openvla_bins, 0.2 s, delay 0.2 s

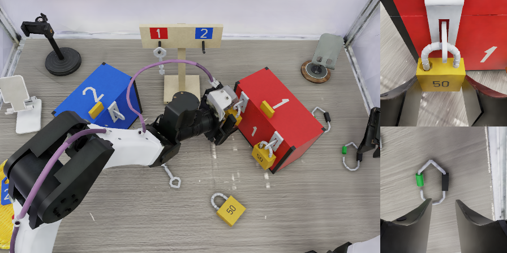R 467 60 734, 5 25 97, 95 28 -13, 32. L 103 -22 758, 82 -28 49, 50 77 -40, 54. Camera 720, 2 -48 -88

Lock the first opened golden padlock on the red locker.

128 128 128 128 128 128 95 129 126 125 130 130 129 220
